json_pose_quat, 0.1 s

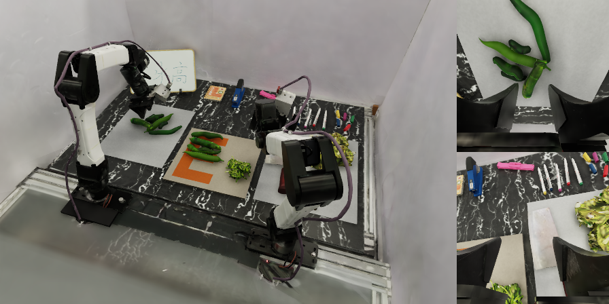R 360 -195 142, 93 -5 -37, -11 -98 -14, 88. L 353 302 97, 3 -31 -95, -100 -3 -2, 49. Camera -427 -285 829, 66 21 -72, 30 -95 -1
{"right": {"position": [0.360, -0.195, 0.142], "rotation": [0.027, -0.825, 0.084, -0.559], "gripper": 0.088}, "left": {"position": [0.353, 0.302, 0.097], "rotation": [0.103, 0.707, -0.688, 0.122], "gripper": 0.049}}

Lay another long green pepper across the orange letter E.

{"right": {"rotation": [0.027, -0.824, 0.084, -0.559]}, "left": {"position": [0.365, 0.356, 0.090], "rotation": [0.119, 0.685, -0.708, 0.120], "gripper": 0.053}}
